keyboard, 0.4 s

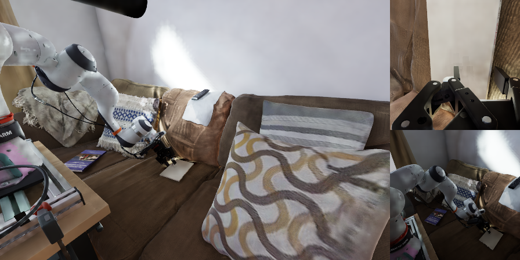R -144 571 784, 59 74 -33, -70 67 24, 51. Camera 585, 0 40 92, 100 1 0

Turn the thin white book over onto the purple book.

> d10 f6 s7 x14
